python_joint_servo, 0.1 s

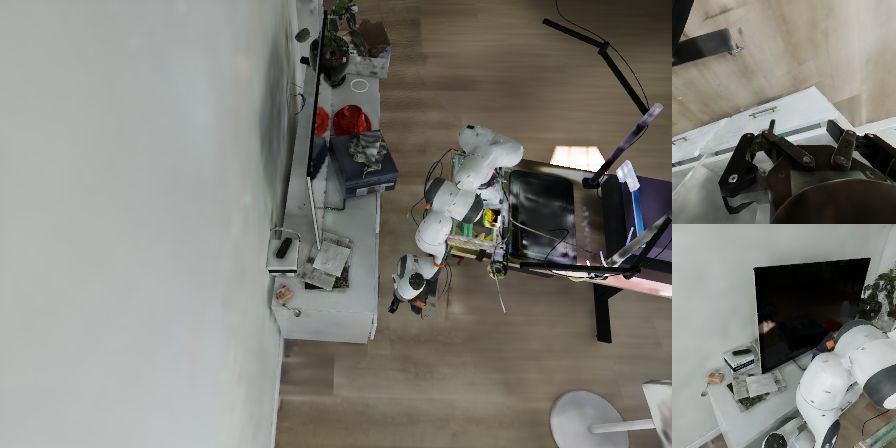R joints 72 72 -7 -97 -31 169 113, 223 496 359, 18 -6 -98, 20 98 -3, 88. Camera 308 1256 2320, 13 -49 -87, -97 -25 0
arm.servo_j([1.255, 1.261, -0.122, -1.696, -0.549, 2.949, 1.975])
arm.gripper.move(0.088)

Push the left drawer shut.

arm.servo_j([1.256, 1.255, -0.124, -1.706, -0.549, 2.956, 1.974])
